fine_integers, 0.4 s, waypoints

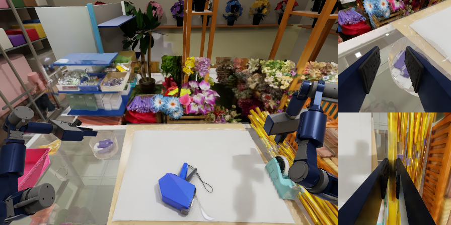R 641 -488 116, 17 -19 -97, 3 -98 20, 9. L 715 408 107, 59 -48 -65, -58 -81 8, 36. Base. Camera 111 1 659, 81 2 -58, 1 -100 -2
64120,-48839,11607,29346,741,2515,898,71473,40774,10666,24806,-7449,11107,3551,0,0,0

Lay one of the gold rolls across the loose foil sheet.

64118,-48639,14007,29281,876,2669,0,70668,41368,12666,24828,-7416,11094,3622,-1,0,1
